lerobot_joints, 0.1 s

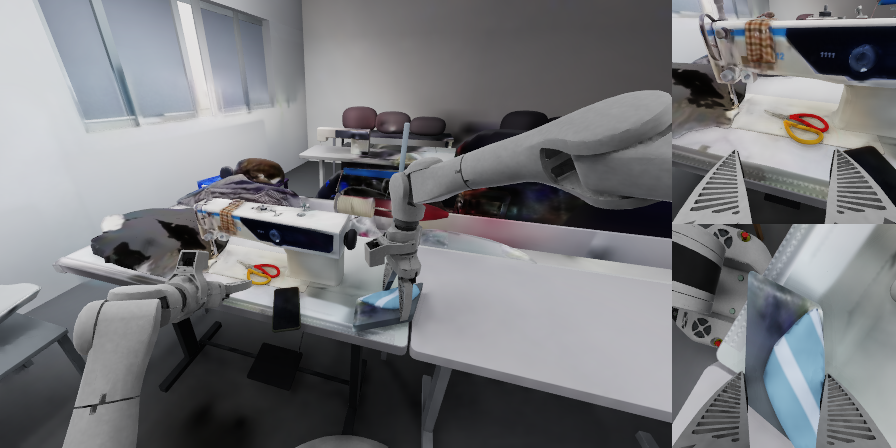R joints 33 -21 -129 -70 37 -21 61, 443 -140 42, 0 0 -100, 96 26 0, 100. L joints 73 4 -14 -129 12 67 -27, 471 328 84, 85 -3 -53, -4 -100 0, 119. Base. Camera -124 24 581, 89 0 -46, 0 -100 0
{"right_j1.pos": 32.8, "right_j2.pos": -20.6, "right_j3.pos": -129.4, "right_j4.pos": -69.7, "right_j5.pos": 37.0, "right_j6.pos": -20.5, "right_j7.pos": 61.2, "right_grip.pos": 83, "left_j1.pos": 72.7, "left_j2.pos": 4.1, "left_j3.pos": -14.0, "left_j4.pos": -128.7, "left_j5.pos": 12.1, "left_j6.pos": 67.5, "left_j7.pos": -27.3, "left_grip.pos": 99, "forward.pos": 0.0, "left.pos": 0.0, "turn_left.pos": 0.0}

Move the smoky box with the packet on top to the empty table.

{"right_j1.pos": 34.1, "right_j2.pos": -20.9, "right_j3.pos": -129.4, "right_j4.pos": -70.3, "right_j5.pos": 37.1, "right_j6.pos": -20.8, "right_j7.pos": 61.8, "right_grip.pos": 77, "left_j1.pos": 72.7, "left_j2.pos": 4.1, "left_j3.pos": -14.0, "left_j4.pos": -128.7, "left_j5.pos": 12.1, "left_j6.pos": 67.5, "left_j7.pos": -27.3, "left_grip.pos": 100, "forward.pos": -0.1, "left.pos": 0.1, "turn_left.pos": 0.0}
